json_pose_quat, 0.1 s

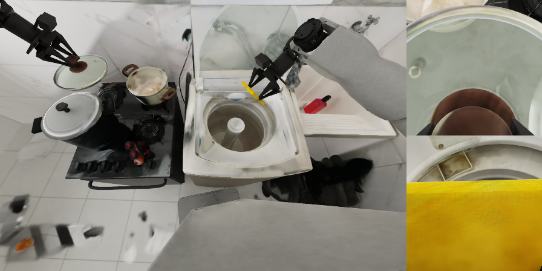R 499 -226 160, -21 60 -77, 98 16 -14, 69. L 715 440 223, -9 -49 -87, -98 18 0, 46. Base. Head -12 66. Camera 173 45 555, 41 -8 -91, -18 -98 1
{"right": {"position": [0.499, -0.226, 0.160], "rotation": [0.296, -0.629, -0.700, -0.163], "gripper": 0.069}, "left": {"position": [0.715, 0.440, 0.223], "rotation": [0.200, 0.618, -0.742, 0.164], "gripper": 0.046}, "base": [0.000, 0.000, 0.000], "head": [-0.205, 1.158]}

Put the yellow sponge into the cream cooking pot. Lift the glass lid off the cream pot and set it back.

{"right": {"position": [0.502, -0.192, 0.158], "rotation": [0.301, -0.622, -0.705, -0.161], "gripper": 0.059}, "left": {"rotation": [0.200, 0.618, -0.743, 0.163], "gripper": 0.036}}
